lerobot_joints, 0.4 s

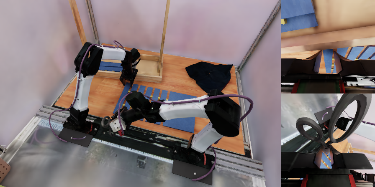R joints 81 82 44 5 -24 -70, 25 104 126, -30 82 -50, 42 58 70, 26. L joints -22 119 86 -48 -4 -22, 363 157 15, 17 0 -99, 0 -100 0, 48. Camera -325 -133 810, 61 18 -77, 28 -96 0
{"right_j1.pos": 81.2, "right_j2.pos": 82.0, "right_j3.pos": 43.6, "right_j4.pos": 4.8, "right_j5.pos": -24.5, "right_j6.pos": -69.9, "right_grip.pos": 29, "left_j1.pos": -22.1, "left_j2.pos": 118.7, "left_j3.pos": 86.2, "left_j4.pos": -48.0, "left_j5.pos": -4.0, "left_j6.pos": -21.5, "left_grip.pos": 53}

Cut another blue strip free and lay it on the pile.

{"right_j1.pos": 81.2, "right_j2.pos": 81.6, "right_j3.pos": 43.5, "right_j4.pos": 5.7, "right_j5.pos": -24.1, "right_j6.pos": -69.8, "right_grip.pos": 0, "left_j1.pos": -22.0, "left_j2.pos": 118.9, "left_j3.pos": 86.0, "left_j4.pos": -47.4, "left_j5.pos": -4.0, "left_j6.pos": -21.5, "left_grip.pos": 53}
